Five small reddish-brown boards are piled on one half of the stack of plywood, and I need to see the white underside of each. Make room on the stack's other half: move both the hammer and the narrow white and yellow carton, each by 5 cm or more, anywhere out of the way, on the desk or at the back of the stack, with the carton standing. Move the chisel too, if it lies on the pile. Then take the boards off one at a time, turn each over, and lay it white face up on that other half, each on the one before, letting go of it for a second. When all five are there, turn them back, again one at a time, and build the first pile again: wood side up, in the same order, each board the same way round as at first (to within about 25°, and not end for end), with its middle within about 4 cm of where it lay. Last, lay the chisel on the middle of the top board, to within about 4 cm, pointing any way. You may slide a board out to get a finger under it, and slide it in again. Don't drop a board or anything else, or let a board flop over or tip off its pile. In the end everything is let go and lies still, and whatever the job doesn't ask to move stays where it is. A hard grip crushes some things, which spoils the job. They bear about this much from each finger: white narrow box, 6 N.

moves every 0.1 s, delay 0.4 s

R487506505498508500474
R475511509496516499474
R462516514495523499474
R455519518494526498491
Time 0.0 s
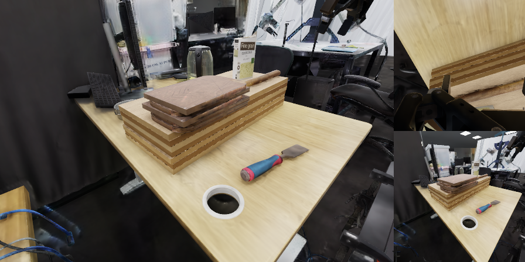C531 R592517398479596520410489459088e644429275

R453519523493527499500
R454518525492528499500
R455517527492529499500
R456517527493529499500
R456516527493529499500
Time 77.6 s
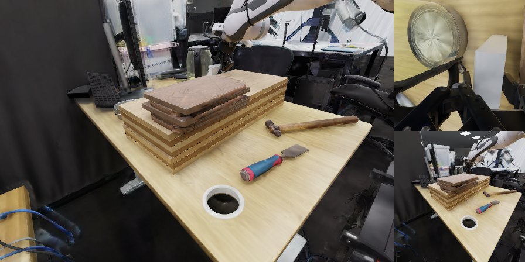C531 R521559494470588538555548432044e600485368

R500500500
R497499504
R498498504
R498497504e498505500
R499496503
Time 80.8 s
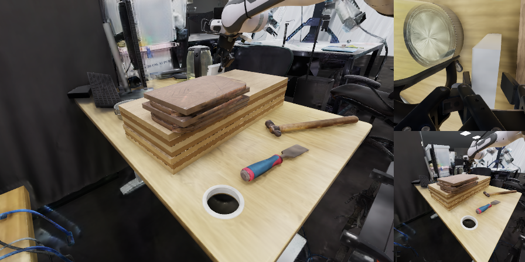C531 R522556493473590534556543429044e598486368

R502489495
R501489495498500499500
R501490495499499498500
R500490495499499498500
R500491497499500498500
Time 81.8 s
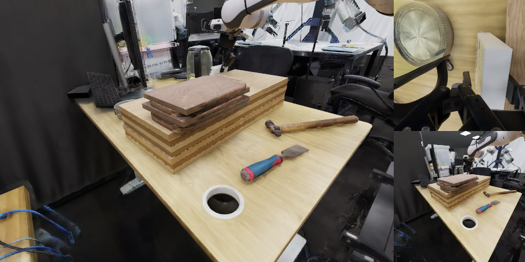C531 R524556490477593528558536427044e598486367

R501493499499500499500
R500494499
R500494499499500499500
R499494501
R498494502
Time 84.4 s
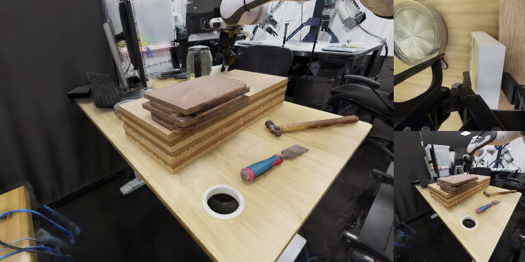C531 R525555488480595525560532426044e597487367

R499503499
R499503500
R499502500
R499502500
hold
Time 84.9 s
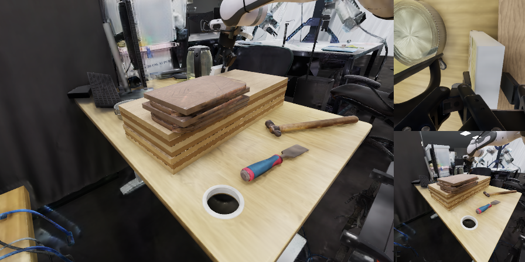C531 R525556488480595524560532426044e597488367

hold
hold
hold
hold
R501501499
R501501498
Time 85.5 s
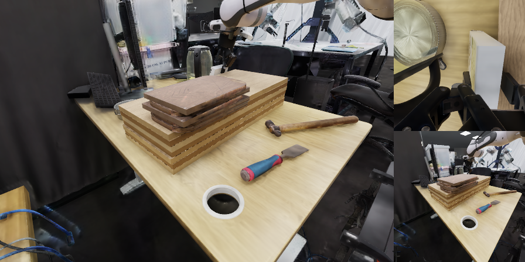C531 R524557488480595524560532426044e597488367

R502500499
R502499499
R502498499
R502498499
R501498499
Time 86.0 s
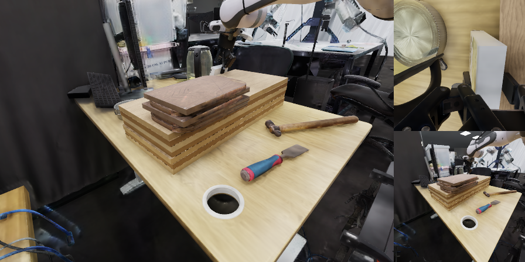C531 R524557488479595525559532426044e597488367

R501498500
R501498501
R500499501
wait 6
R500499501500500499488
R499499502500500499488
R499500502500500499488
R498501503
R498503503
R499505503e500504501
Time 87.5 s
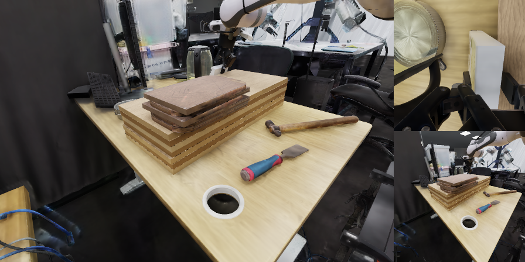C531 R524557488480595524559531426039e596488367

R500504502
R501502501
hold
R500497500
R500498500
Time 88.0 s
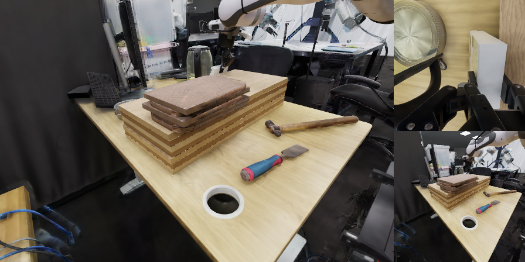C531 R524557488481595524559531425032e595490367

hold
R500498499502499501500
R500498499504499503500
R500499498505499504500
R504500494504500503500
R507499491502500503500
R507498490502500503500
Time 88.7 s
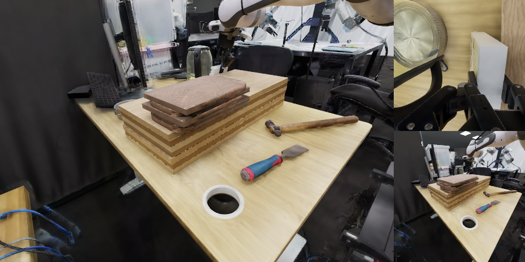C531 R524557490480594526559533426032e595490367

R507498490502501503500
R507498490502501503500
R506497490501501503500
R506497490501502503500
R506497491502502503500
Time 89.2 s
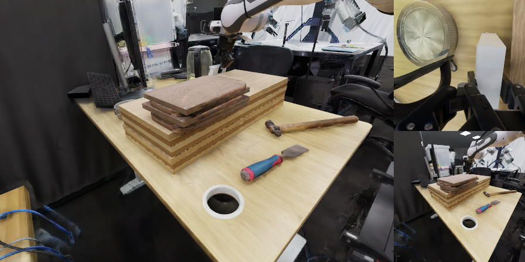C531 R522557491475591532558541429032e598485367

R506496491502502503500
R506496491502502504500
R507496491502502504500
R507495491502502504500
R507495490502502504500
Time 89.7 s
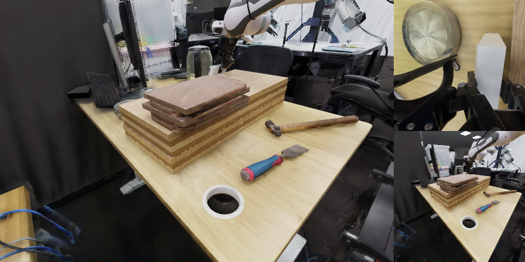C531 R523557491472589536557545432032e601481367

R506495490502502504500
R506495490502502504500
R507494491502502504500
R507493491502502504500
R508492491502502504500
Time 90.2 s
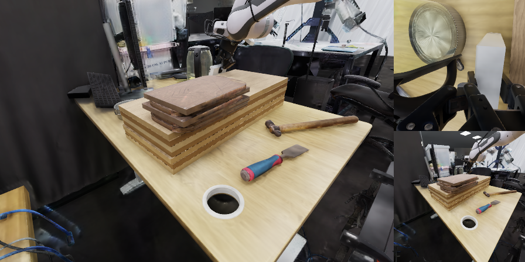C531 R523557491469586540555551434032e603478366

R508492491502502504500
R508492491503502504500
R508493491503502505500
R508493490503502505500
R509493490503502505500
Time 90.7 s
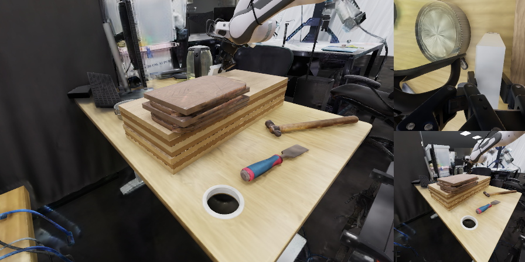C531 R522556491465583544554556437032e605476366

R509493490502502504500
R509493491500503503500
R509493491499503502500
R508493492499502501500
R508493492
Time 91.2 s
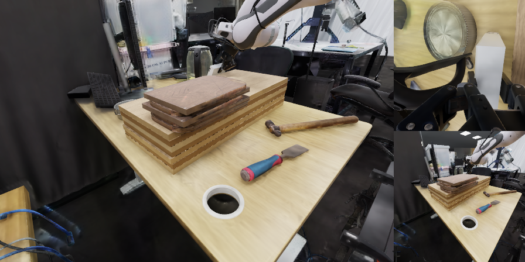C531 R522556491462579548551561440032e606474366

R508496492
R506500492
R503503494
R500504496
R498503499
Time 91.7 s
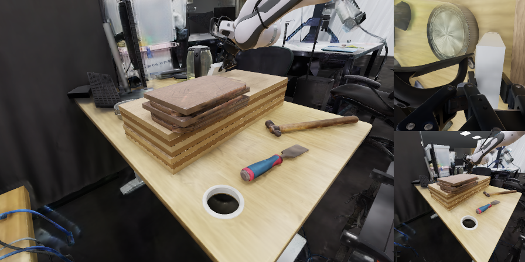C531 R523554490461577550549563440032e608472365

R498502502
R498501503
R498501503
R498501503
R498501503
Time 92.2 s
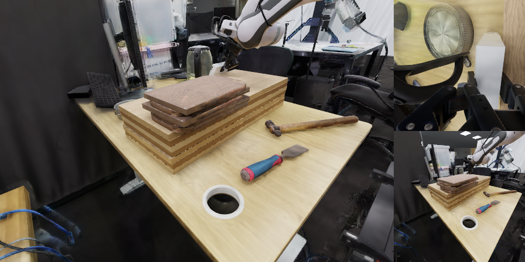C531 R525554488461578549549563439032e609470364

R498501503
R499501503
R499501503
R498501503
R498499503502500502500
R498497503503500503500
R498494503504500504500
R499494502505500504500
R501492500505500504500
R503492497504500504500
R506490494503500503500
R508488491
R509485489
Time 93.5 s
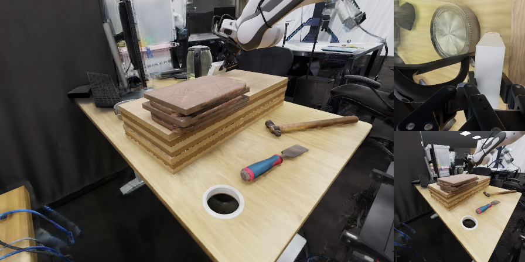C531 R524552489459575552547566442032e609470365

R510482486
R511480484
R512480483
R513481482500500499500
R514482481
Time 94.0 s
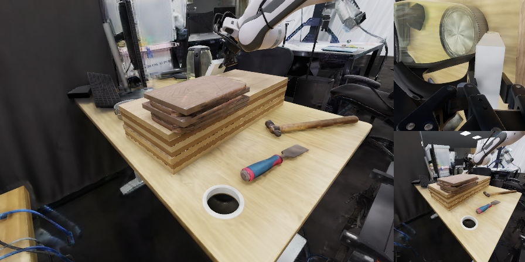C531 R523550490456571555544570444032e610470365

R514482481
R514481482
R514479482
R514479482
R514479482
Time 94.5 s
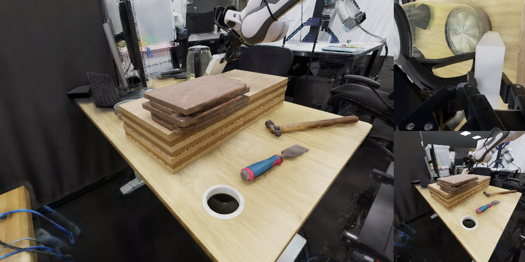C531 R525543488456571555544571445032e612465362

R515480482
R515480481
R515481481
R515481481
R515481481
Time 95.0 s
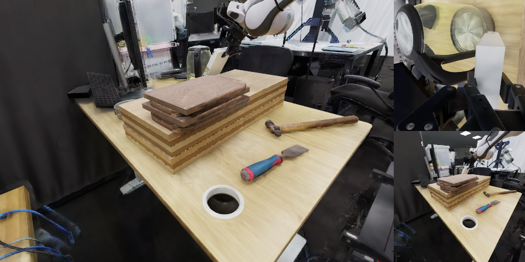C531 R526536486455570556544572446032e615460359

R515481481
R516481481
R516483479498502499500
R517485478498503499500
R517488475498504499500
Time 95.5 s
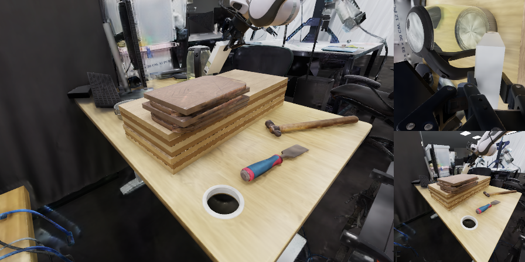C531 R528529483455570556544572446032e617455356

R518490473498506500500
R519491472498507500500
R521492472498508500500
R521494471499509499500
R520494471499510499500
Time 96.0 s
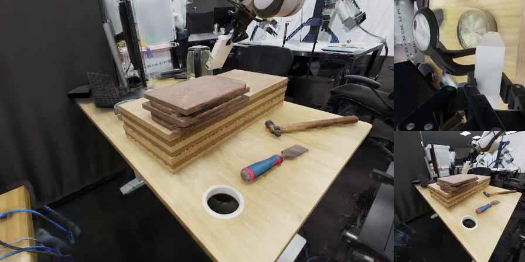C531 R530523480456570557544572446032e619450352

R517495470500511499500
R516494470500512499500
R516494470501512499500
R516493471501512500500
R517493472501512500500
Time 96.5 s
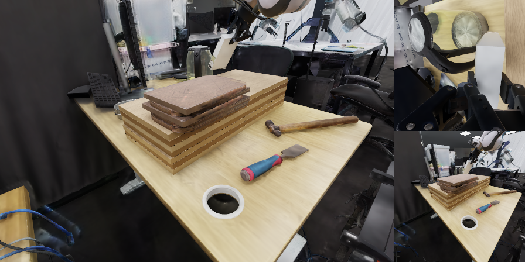C531 R533522473460571559539571441032e617444345

R517493472501512500500
R517493473501512500500
R516492472500511501500
R516492472500511501500
R517492473500512500500
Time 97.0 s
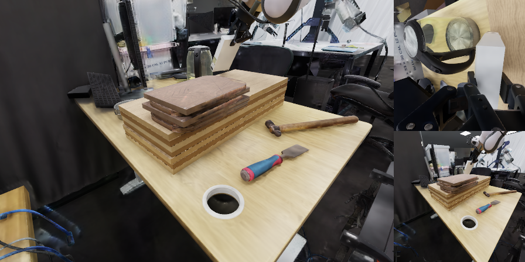C531 R533523465469571563531570436032e610439336

R518492473500513500500
R518492473500513500500
R517491472499512500500
R517492472499512501500
R517492472500512501500
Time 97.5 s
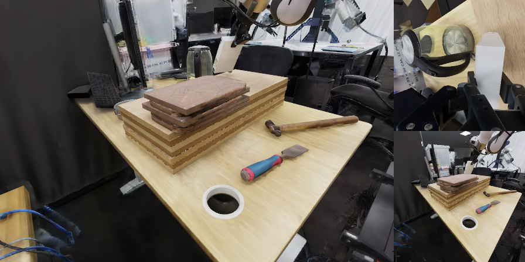C531 R534523457477570567523571433032e607436329

R517492472500512501500
R517493472500512500500
R517493472500512500500
R517493472500513500500
R517493472499513501500
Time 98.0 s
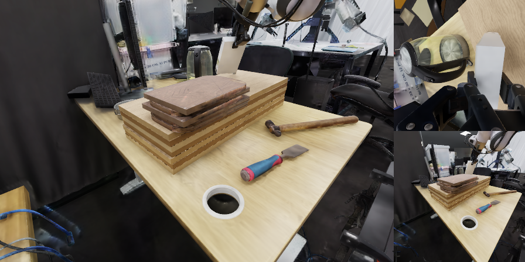C531 R534523451486571569514571431032e607433324

R516494472499513501500
R515494471500512500500
R515494471500512500500
R515495470500512500500
R515495470500512500500
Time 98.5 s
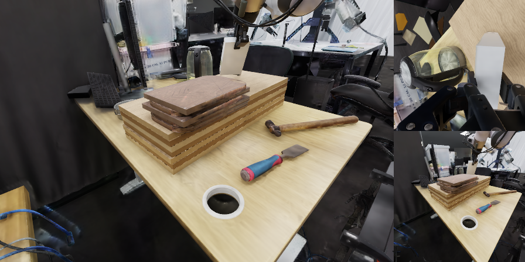C531 R536523443497570571503571430032e608431319

R515495471499512500500
R515495471499513501500
R515496470499513501500
R515497469498514501500
R515498468498514501500
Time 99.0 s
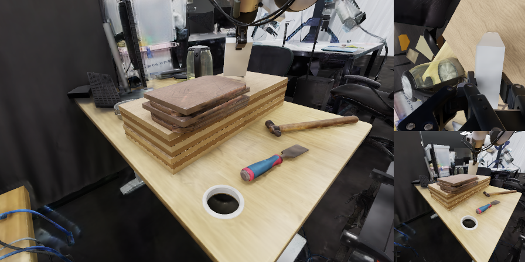C531 R536523435508570571493571430032e608430315

R515499468497514501500
R514499468497514501500
R514500468497514501500
R514499468497514501500
R514499469497515502500
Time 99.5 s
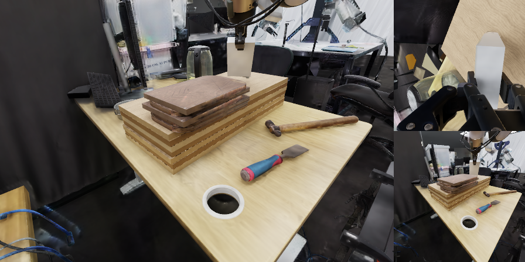C531 R537522428519568570482573434032e608429312

R513498470497515502500
R512498471497515501500
R512498471496515501500
R511498472496515501500
R510499475496514501500
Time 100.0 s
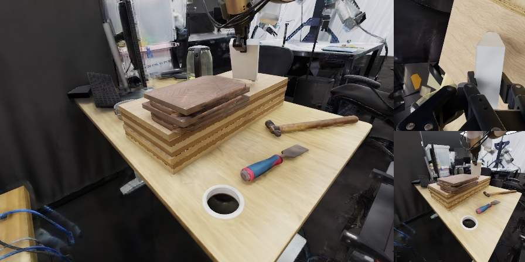C531 R539523419530568567471573438032e607429310

R508500480496511501500
R507502483496509501500
R507505484496509501500
R507505487496507501500
R506507489495506501500
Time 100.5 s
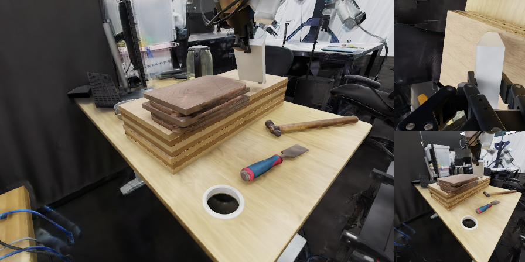C531 R541522412539568562462573443032e606429309

R506509492494504501500
R506511493494504501500
R507512495493503501500
R507510496494503501500
R506508497494503501500
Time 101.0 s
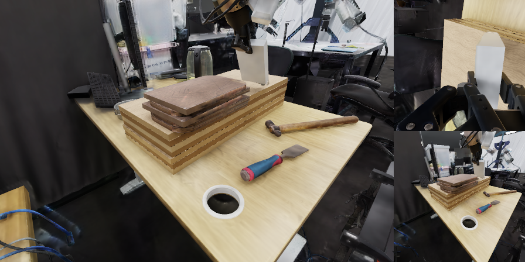C531 R542522409542569559457572446032e605429309

R506507497495502501500
R505506497495502502500
R505505497495502502500
R505505497495502502500
R504504498496501501500
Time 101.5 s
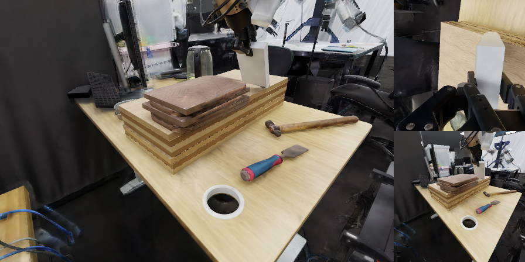C531 R542524408543570557456571445032e605429309

R503502499497500500500
hold
hold
hold
hold
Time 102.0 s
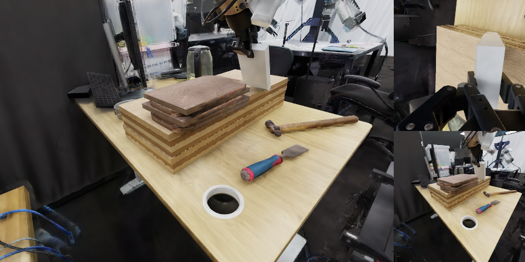C531 R543525408543572554453569445032e605429310

hold
R500500500
R500501500
R500502500
R500504500
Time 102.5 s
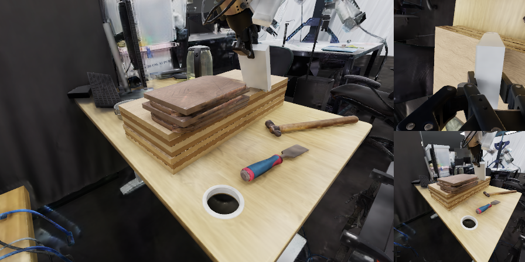C531 R543526407543573553454568443032e605429310

R500505500499500501500
R499506500498500501500
R499507500496499502500
R499508500495499503500
R500507501494499504500
R501505502494499505500
R503502503493500506500
R506500504492500507500
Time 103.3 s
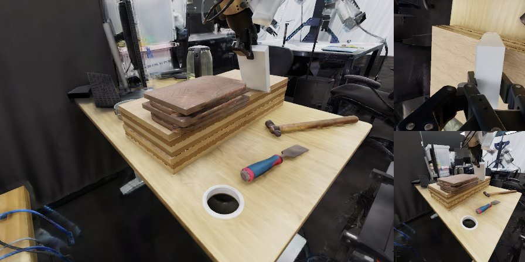C531 R543527407541575552453566441032e605429310

R508499506491500507500
R509497507491500507500
R510496507491500507500
R509497506491500507500
R509497506491500507500
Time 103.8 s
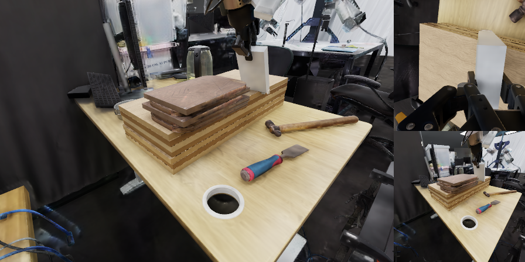C531 R542528409535582544449557435032e607429310

R509498505491500507500
R509498505491500507500
R509498506491501507500
R509499506491501507500
R509499506491501507500
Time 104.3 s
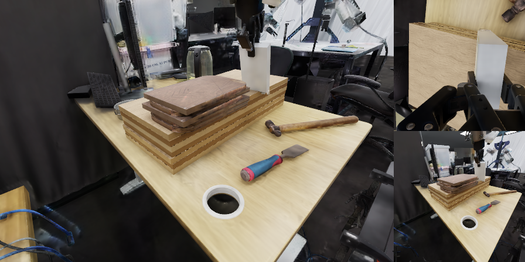C531 R545526412528590535445544429032e609429311

R508500505491500506500
R507501505492500505500
R507503504492500505500
R506504503492501504500
R506505503492501504500
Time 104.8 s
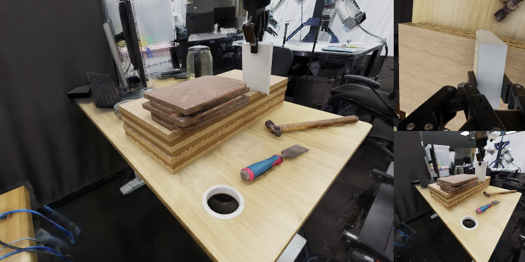C531 R548525416517596523441528424032e611429312

R506506504492501503500
R505507504492501502500
R505507504492501502500
R504508504492501502500
R504508504492501501500
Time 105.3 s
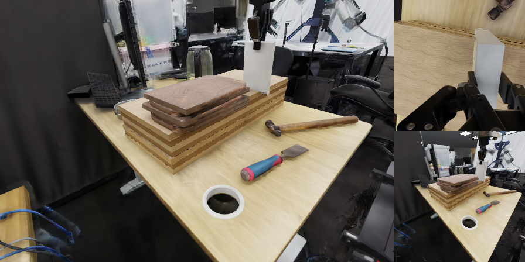C531 R550524418508599515440517422032e612429314

R504508503492501501500
R503508503493501501500
R503508503493501501500
R504508503493501501500
R503508502494501500500
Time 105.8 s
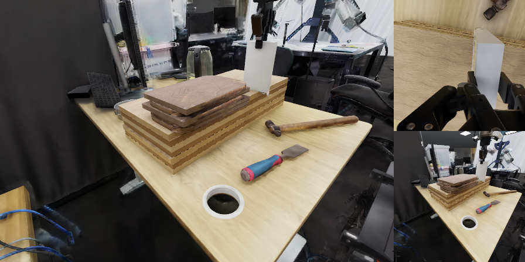C531 R552523420503600508439508421032e612429316

R502508501495501499500
R501508499496501499500
R500508497496501498500
R501507497497501498500
R501507497497501498500
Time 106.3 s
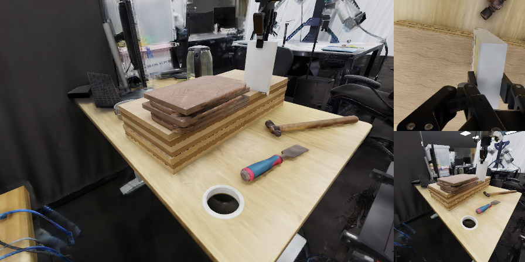C531 R553524422499600503439502421032e611430318

R500506498498501499500
R500505499
R500503500
hold
hold
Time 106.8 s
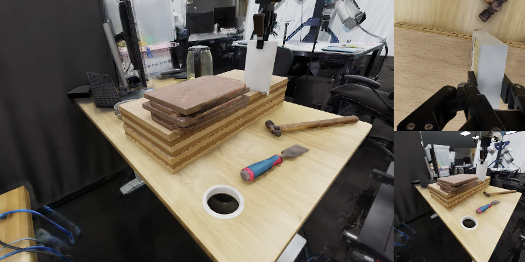C531 R553525421499600501439500421032e611430319

R500498500
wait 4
R501500499500501500524
R501500499500501500524
R501500499500501500524
R500500499500500500510
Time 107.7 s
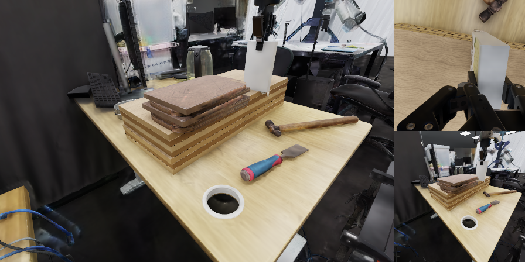C531 R553526422500600500439500421032e610431320

R500500498
hold
hold
hold
hold
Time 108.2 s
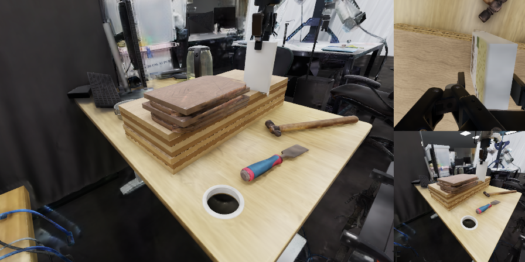C531 R553526422500600500438500421056e610431319

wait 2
R502492497
R503485496
R505478495
R506472495
R509472494501500502500
R511475493502501504500
R516482488505502510500
R522490482506502516500
R527496477507502521500
R531499472508502524500
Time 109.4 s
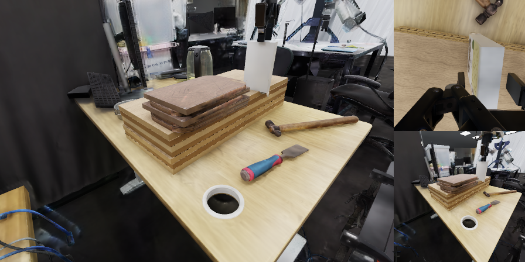C531 R555519420499600500438499421056e613429316

R530500472506503525500
R526500473503504525500
R521502478502504525500
R517504484502505525500
R514509489504505525500
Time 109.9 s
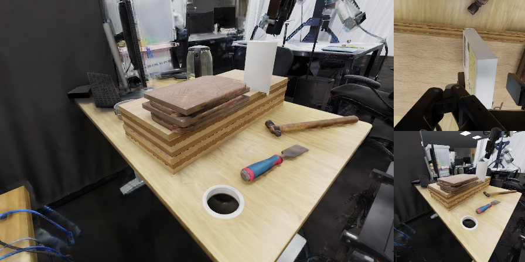C531 R560515415478597505435489425056e623426306

R512513491507506524500
R509517491510506523500
R508519490513506522500
R506520490515505521500
R507520490517506520500
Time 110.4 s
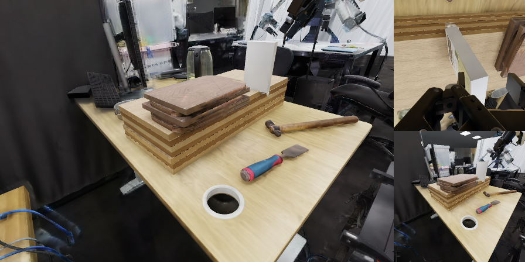C531 R566515409447584509437467430056e634425295

R506519491519506518500e536508500
R506519492520506517500e533508505
R505518493521506515500
R505518494522506514500
R505518495523506512500
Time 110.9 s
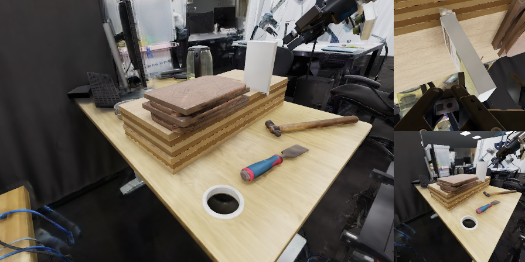C531 R568523409426562526442459430056e641426293

R504519497523506512500
R504522499522507509500
R504526501519506506500
R502528502516505503500
R501525502510503499500
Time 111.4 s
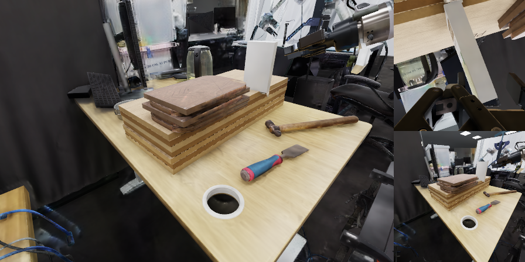C531 R568528408418536544444465425056e647428297

R501524502508503498500
R500521502508502499500
R501519501509503501500
R502522499509503501500
R502524498508503500500
